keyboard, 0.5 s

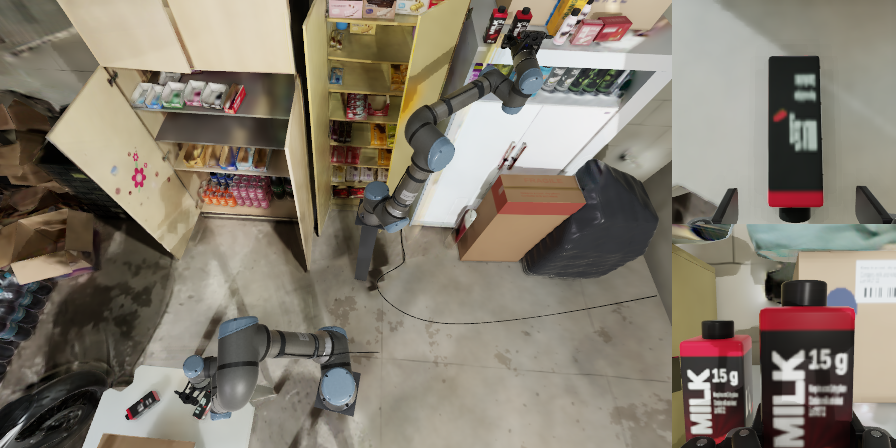R 723 785 1331, 9 0 100, 100 0 -9, 51. L -563 1647 88, -9 97 -23, -92 1 39, 80. Camera 1725, 0 87 49, 100 0 0

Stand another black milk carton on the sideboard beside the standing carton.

R> d2 f16 w29 x41 L> a3 f30 s7
